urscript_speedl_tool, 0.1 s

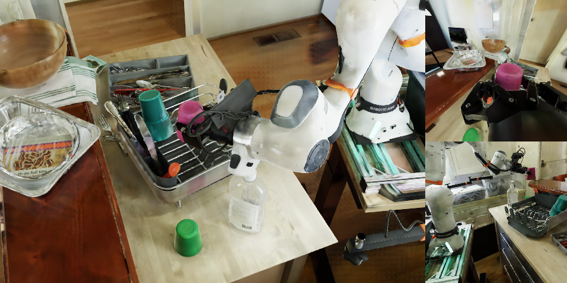R -55 712 725, -74 30 60, 63 -2 78, 66. Camera 1035, 0 74 67, 100 0 0

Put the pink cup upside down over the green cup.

speedl(in_tool([-0.031, -0.119, 0.037, 0.00, 0.00, 0.00]), a=5)
rq_move(174)
